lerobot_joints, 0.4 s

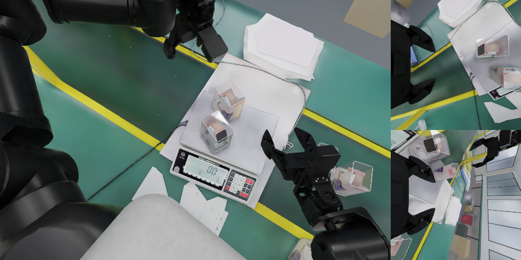R joints -58 -39 78 -104 -64 18 -4, 513 87 218, 48 78 -41, 84 -53 -3, 83. L joints -111 77 -113 -112 -10 31 -89, 430 447 273, 1 21 -98, -99 11 1, 84. Camera 154 34 884, 22 29 -93, 80 -61 0
{"right_j1.pos": -58.3, "right_j2.pos": -39.3, "right_j3.pos": 77.8, "right_j4.pos": -103.8, "right_j5.pos": -63.7, "right_j6.pos": 18.0, "right_j7.pos": -4.1, "right_grip.pos": 89, "left_j1.pos": -111.2, "left_j2.pos": 77.0, "left_j3.pos": -113.1, "left_j4.pos": -112.0, "left_j5.pos": -10.0, "left_j6.pos": 30.6, "left_j7.pos": -88.8, "left_grip.pos": 91}

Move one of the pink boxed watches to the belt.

{"right_j1.pos": -69.6, "right_j2.pos": -35.2, "right_j3.pos": 83.9, "right_j4.pos": -117.2, "right_j5.pos": -65.8, "right_j6.pos": 25.4, "right_j7.pos": 4.8, "right_grip.pos": 89, "left_j1.pos": -111.2, "left_j2.pos": 77.0, "left_j3.pos": -113.1, "left_j4.pos": -112.0, "left_j5.pos": -10.0, "left_j6.pos": 30.6, "left_j7.pos": -88.8, "left_grip.pos": 90}
